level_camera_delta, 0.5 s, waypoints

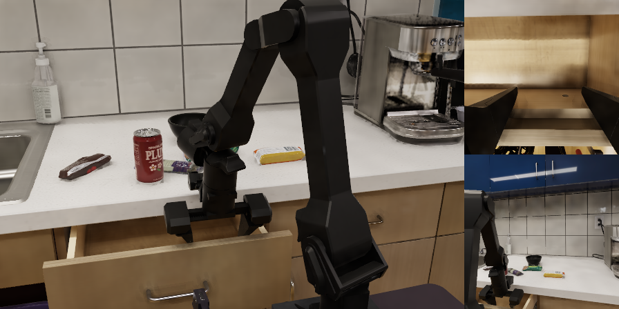R -30 455 757, -7 97 23, 97 1 24, 86. Camera 572, 0 35 94, 100 0 0

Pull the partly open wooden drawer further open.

R517502432493501497500
